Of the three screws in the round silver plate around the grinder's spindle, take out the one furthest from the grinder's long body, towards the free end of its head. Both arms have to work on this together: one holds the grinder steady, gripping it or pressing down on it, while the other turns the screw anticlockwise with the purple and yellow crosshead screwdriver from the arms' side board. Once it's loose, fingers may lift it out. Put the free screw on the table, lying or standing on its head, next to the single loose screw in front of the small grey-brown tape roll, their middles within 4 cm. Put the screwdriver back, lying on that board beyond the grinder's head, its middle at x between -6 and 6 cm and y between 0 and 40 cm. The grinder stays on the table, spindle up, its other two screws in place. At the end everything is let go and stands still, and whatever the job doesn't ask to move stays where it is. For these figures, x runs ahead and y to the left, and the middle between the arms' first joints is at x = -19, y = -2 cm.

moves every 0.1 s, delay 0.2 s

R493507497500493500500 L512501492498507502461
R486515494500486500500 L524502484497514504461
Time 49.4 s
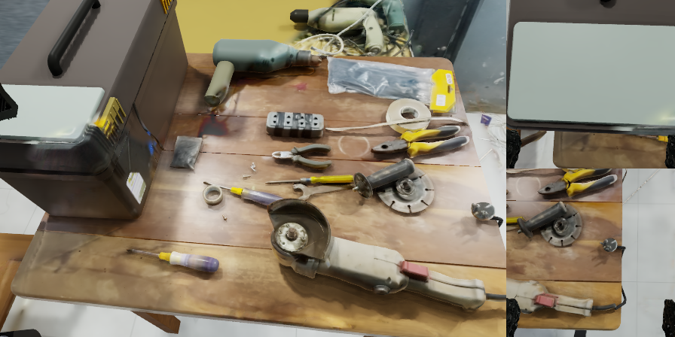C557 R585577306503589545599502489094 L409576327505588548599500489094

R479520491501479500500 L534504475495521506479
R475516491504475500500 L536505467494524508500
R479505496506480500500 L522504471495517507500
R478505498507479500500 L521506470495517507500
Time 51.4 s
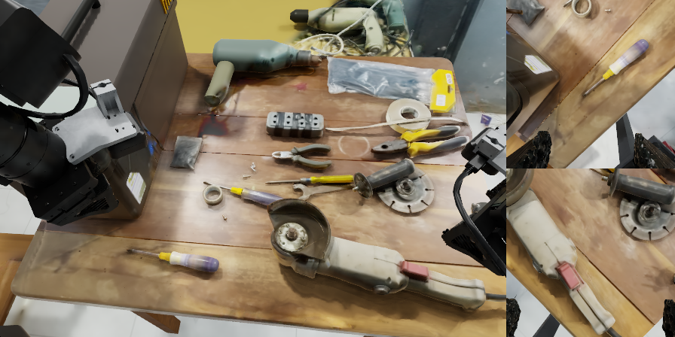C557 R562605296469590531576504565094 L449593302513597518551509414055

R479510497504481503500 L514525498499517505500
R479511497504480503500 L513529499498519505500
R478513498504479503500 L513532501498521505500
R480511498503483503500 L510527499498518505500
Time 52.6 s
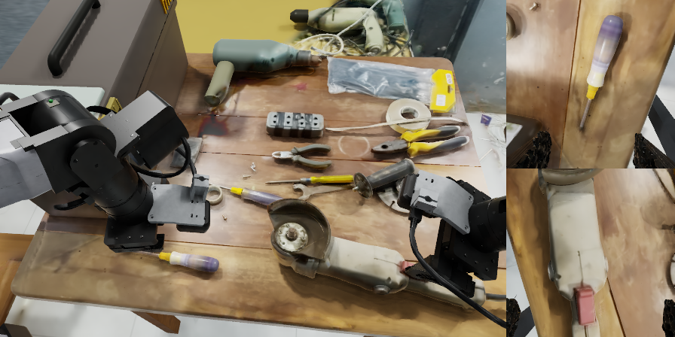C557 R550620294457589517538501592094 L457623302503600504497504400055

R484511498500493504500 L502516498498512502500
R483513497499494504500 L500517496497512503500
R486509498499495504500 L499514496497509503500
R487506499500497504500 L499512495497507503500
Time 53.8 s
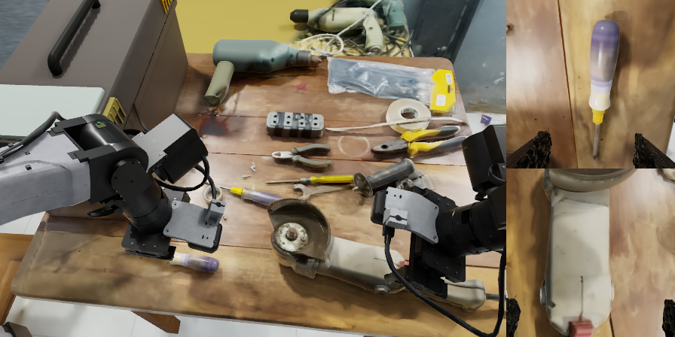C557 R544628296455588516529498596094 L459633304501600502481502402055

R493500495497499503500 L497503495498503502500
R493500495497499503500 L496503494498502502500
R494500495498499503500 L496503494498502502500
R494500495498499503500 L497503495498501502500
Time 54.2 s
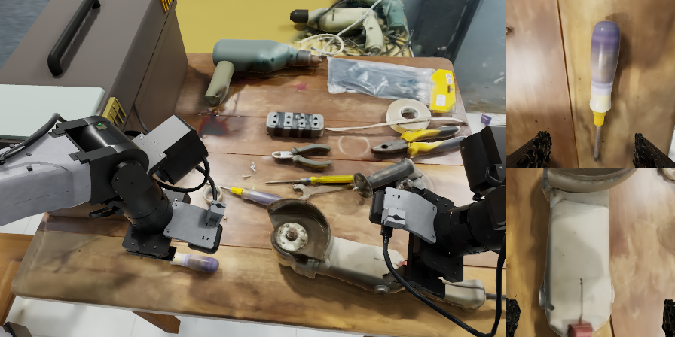C557 R544628296455588516529498596094 L459633304501600502480503402055

R495500496498500503500 L498501497
R497500497 L498501498
R498500498 L498500498
L498500498
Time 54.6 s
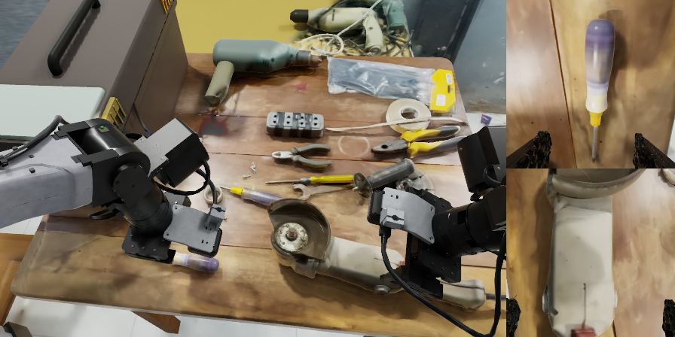C557 R543628295453587515529499596094 L459634303501600502479502402055

L498500498
L498500498
L498500498
L498500498
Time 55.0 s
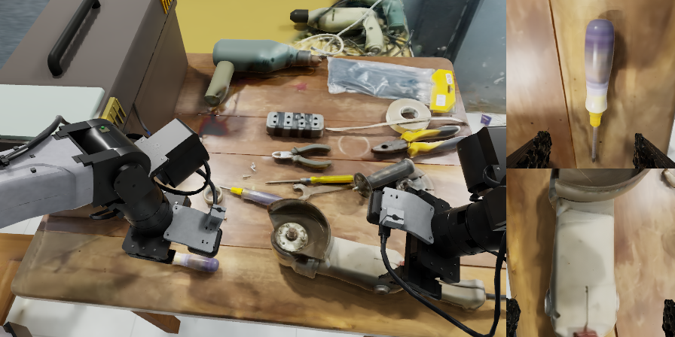C557 R543628295452587514529500596094 L459634303500600501479501402055

L499500499
L499500499
hold
hold
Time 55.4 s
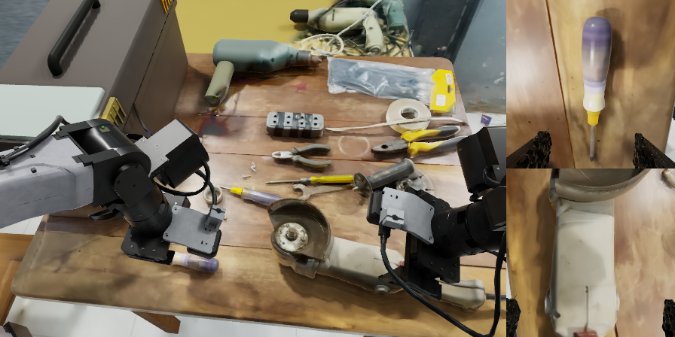C557 R543628295452587514529500596094 L458634302500600501479501402055

hold
R494512499 L500511500500501500491
R488524499 L499523500500502500491
R483533501 L500532501500503500495
R483531509 L504532506502503498500
R486524516506502499500 L509525511505503495500
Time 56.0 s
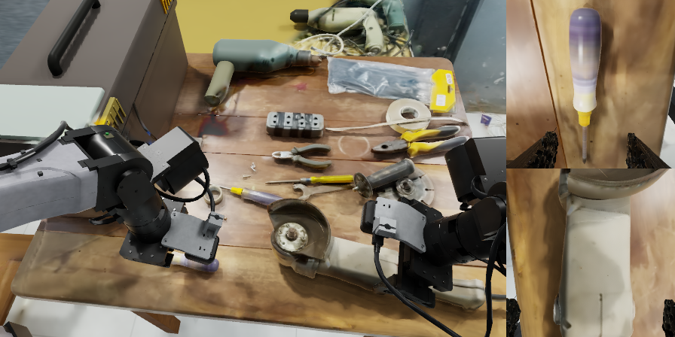C557 R539635291452587509527506596094 L456639300496600496478496403046

R489519519507502499500 L511520513506502494500
R492516516506502499500 L511516513506501495500
R494513515505502498500 L510514513505501495500
R496510514506502498500 L509512512505500496500
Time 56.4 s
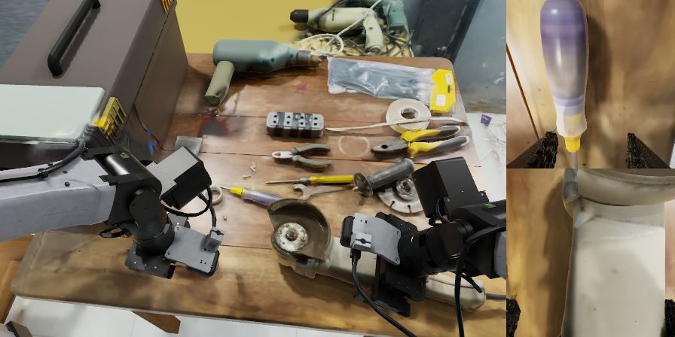C557 R534643292451587509527506596094 L456646299496600497476496403046

R498508513505502498500 L508509511504500496500
R499507512505502498500 L507508510504500496500
R499507512505502497500 L506508509504500497500
R498508511505501497500 L506508508504500497500
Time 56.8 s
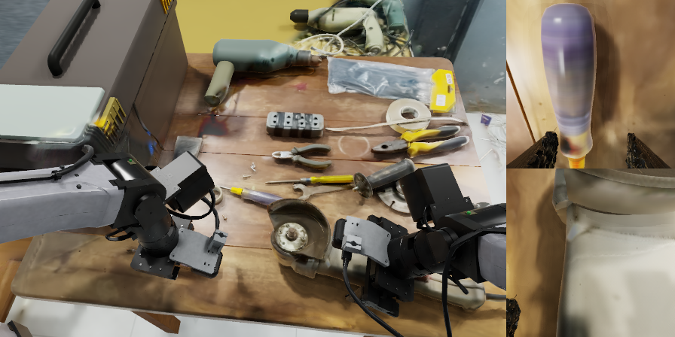C557 R532646293450586510528505596094 L457649300497600497476497403046

R499508511504501497500 L506509509504500497500
R501506511504501497500 L506506509504500497500
R502503510504502497500 L506504509504500497500
R502501509505501497500 L506502509504500497500
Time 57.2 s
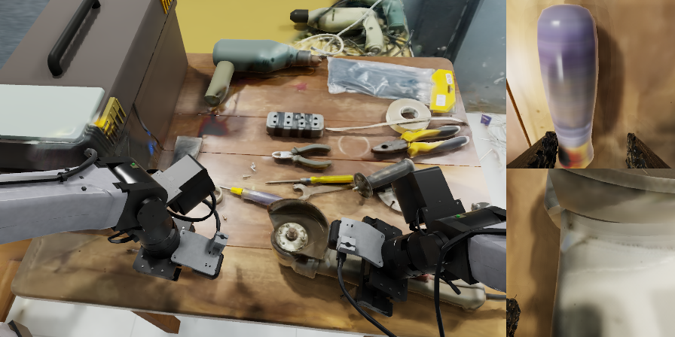C557 R531648294450586510528505596094 L457651300497600498476497403046

R503501508504501497500 L505502508503500497500
R503501508504501497500 L505502508503500497500
R504500508504501497500 L505502508503500497500
R503500507503501497500 L504502506503500498500
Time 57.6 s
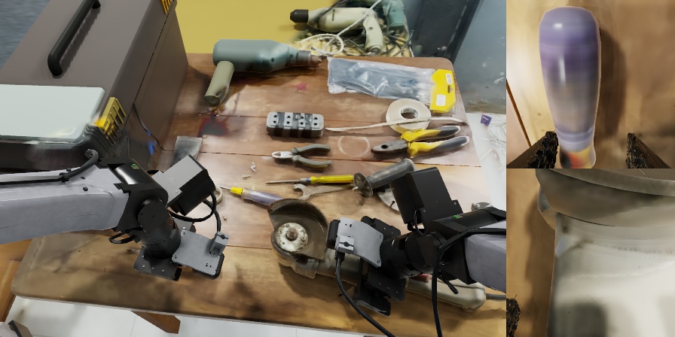C557 R531648294450586511528504596094 L457652301498600498476498403046

R502500505502501498500 L503501504
R501500503 L501501503
R500499502 L500500502
hold
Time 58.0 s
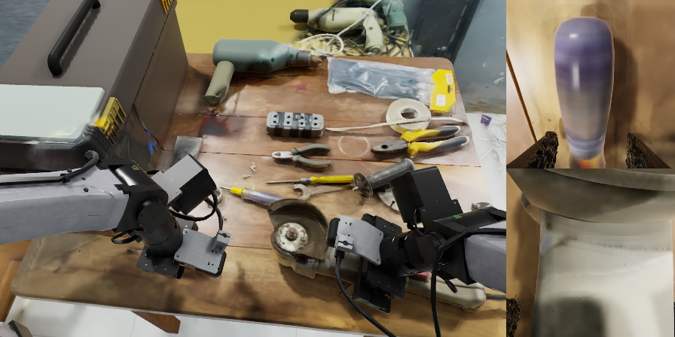C557 R532649296452587513529501596094 L458652302500600501476500403046

hold
hold
R500499501500500500460 L499500499499500500460
R500499501501499500460 L499500499499500500460
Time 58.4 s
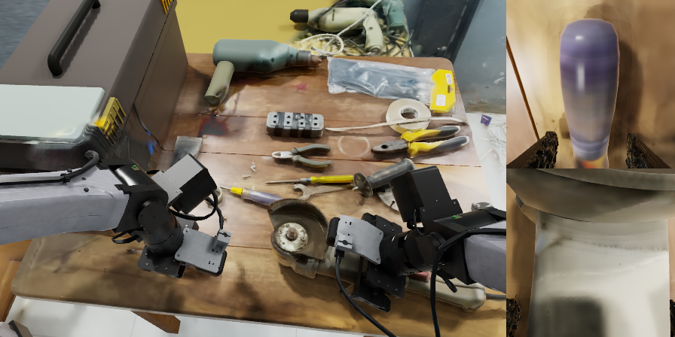C557 R532649296453587513529501596094 L458652302500600501476501403046

R500499500500499500475 L500500499499500500474
R499499499500499501487 L500500499499500500476
R499499498499500501487 L500500499499500500476
R499499499499500501487 L500500499499500500476
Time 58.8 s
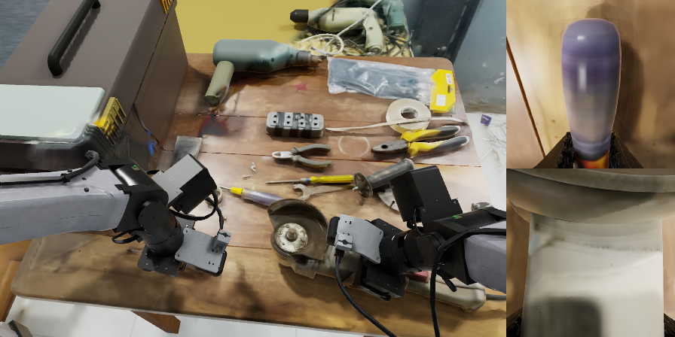C557 R532649296453587514529500596064 L458652302500600501475501403024

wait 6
L504485496
L508470493
L516450491
L522434489
L525428487500498496490
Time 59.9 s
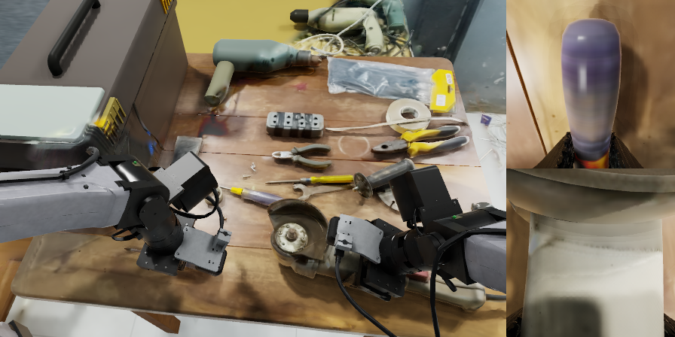C557 R532649296453587514529500596064 L460648302498600500474499403024

L523428485499497495490
L515444484495496490490
L510457485492497484490
L508466486490497479490
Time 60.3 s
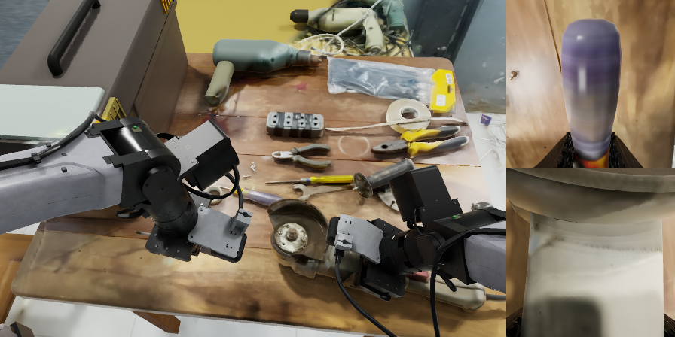C557 R532649296453587514529500596064 L471629301504600501472502404024

L512466490490498475490
L517466493491500472490
L521466493492502470490
L524466495493502468490
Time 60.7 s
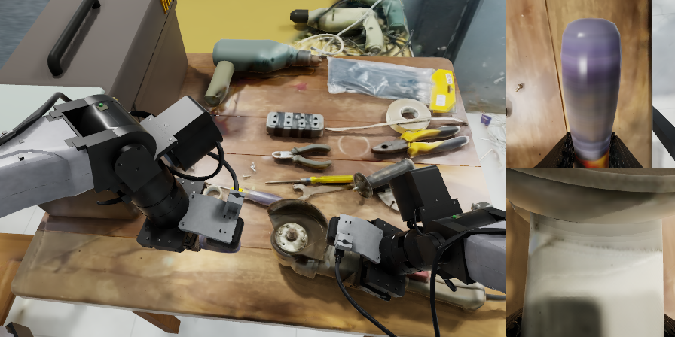C557 R532649296453587514529500596064 L472623299522597490476496403024

L527466496493503467490
L529466498494503466490
L531465499495503465490
L531464500495503464490
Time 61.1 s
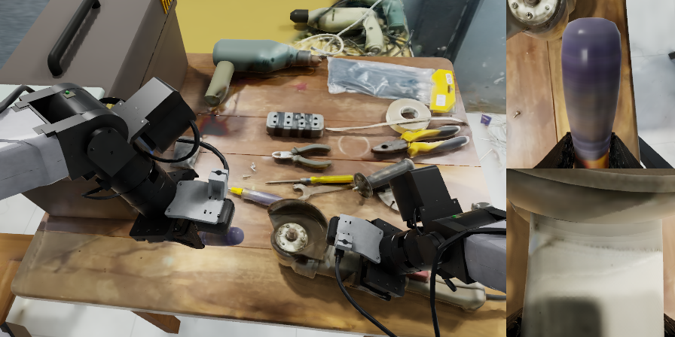C557 R532649296453587514529500596064 L476618298543588480475490404024

L531461501496503463490
L532460503496502463490
L532460503497502463490
L532459504496502463490
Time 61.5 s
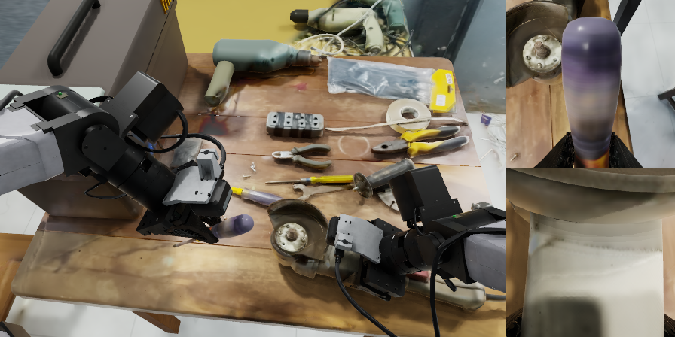C557 R532649296453587514529500596064 L482614298564572472473487405024

L531459506495502463490
L530459508495501463490
L529461510494502464490
L527464510494502465490
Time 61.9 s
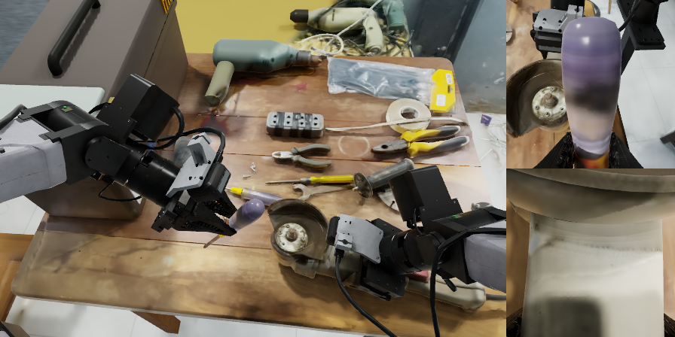C557 R532649296453587514529500596064 L490609299581549468470489405024

L526465512495503466490
L522466512497503469490
L519465512499503471490
L513465507502503476490
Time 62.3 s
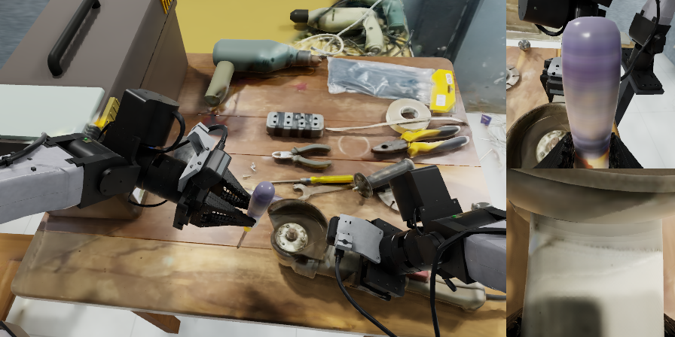C557 R532649296453587514529500596064 L498608303592522467469485406024

L511466505503503478490
L509468503503503479490
L506471501505503482490
L504473499506503486490
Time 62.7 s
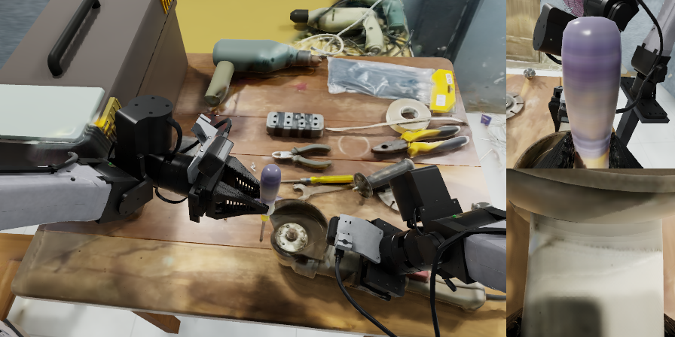C557 R532649296453587514529500596064 L502606306594508467468485406024

L503473499507503488490
L504476500506502490490
L505481502505502492490
L505480501506501493490
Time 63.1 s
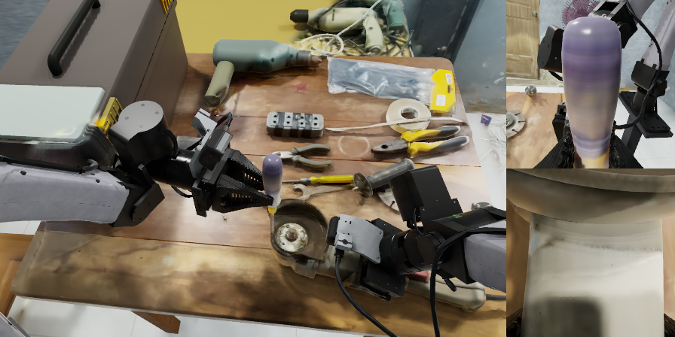C557 R532649296453587514529500596064 L503605307594501465466487407024

L503478500507501493490
L502479499507500493490
L502480499506500494490
L502481499506500494490
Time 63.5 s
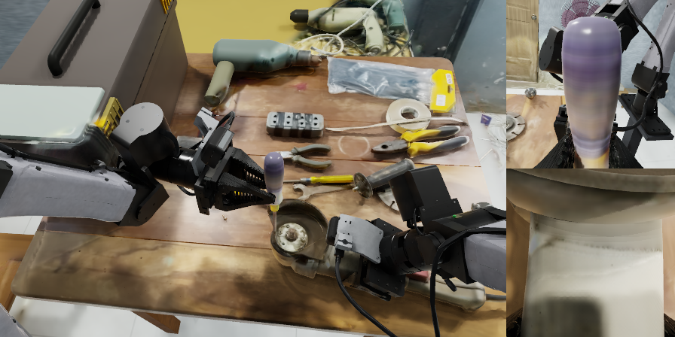C557 R532649296453587514529500596064 L503604308594499465465487407024

L502482499506500495490
L502483499506500495490
L502486499505500496490
L501489498504500497490
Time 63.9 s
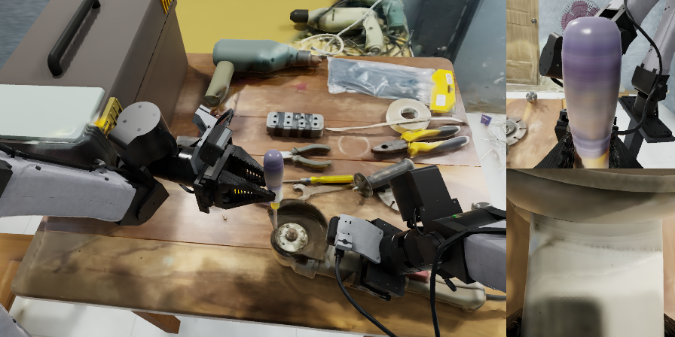C557 R532649296453587514529500596064 L504602308594498465465490407024

L500492499502500498490
L500494499
L499495499
L499496499
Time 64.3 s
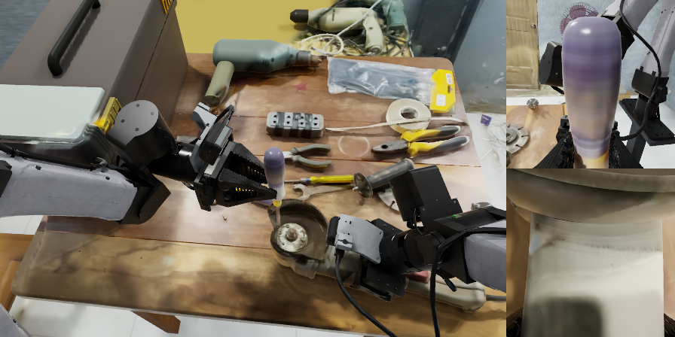C557 R532649296452587513529501596064 L504601308593497464464492407024

L499497499
L500498500
hold
hold
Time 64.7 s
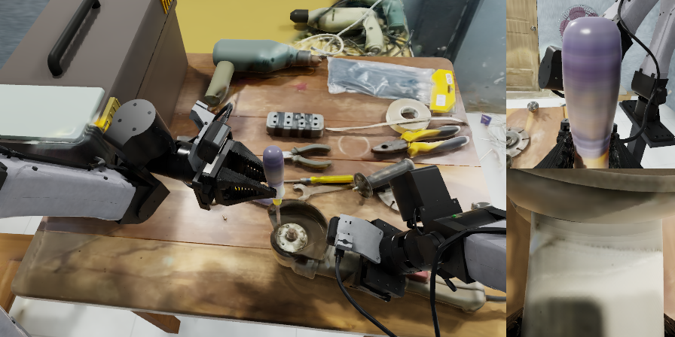C557 R532649296452587513529501596064 L504600308593497464464494407024

hold
L500507501
L500512502
L500513502
L500517503
L501522504
L501525505497500502490
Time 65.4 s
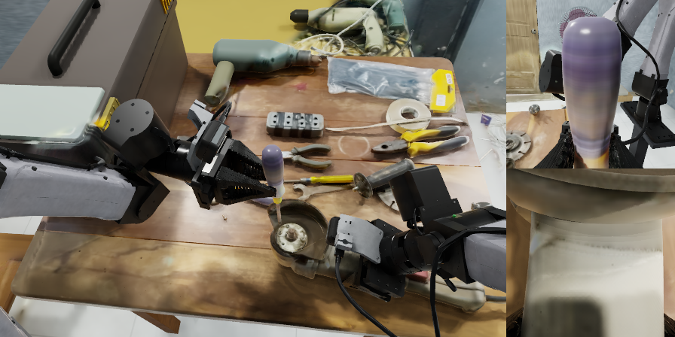C557 R532649296452587513529501596064 L504599308593496464464497407024

L500525505497500502490
L500521504497500502490
L499520504497500502490
L499521504497500502490
